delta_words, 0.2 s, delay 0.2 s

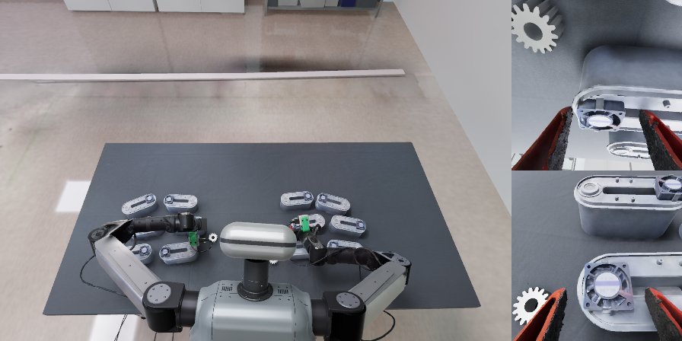R 220 1224 534, -17 61 77, 98 2 20, 59. L -235 1219 541, 1 92 39, -100 3 -6, 58. Camera 1303, 2 82 57, 100 -2 0

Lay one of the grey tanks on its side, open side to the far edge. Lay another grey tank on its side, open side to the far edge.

R right 1 down 3 away 1 tipaway 0 close 1 L right 3 down 4 near 1 cw 1
